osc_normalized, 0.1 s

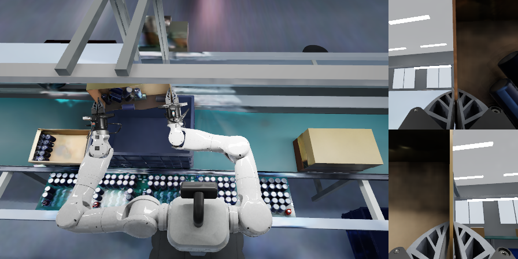R 607 152 572, 86 14 49, 17 -99 0, 3. L 542 517 565, 90 15 41, 18 -98 -2, 3. Camera -155 -3 1369, 55 3 -84, 3 -100 -2

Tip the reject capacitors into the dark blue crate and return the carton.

[-0.036, -0.015, 0.042, 0.028, -0.101, 0.020, 1.00, -0.063, -0.020, 0.051, 0.028, -0.104, 0.021, 0.99]
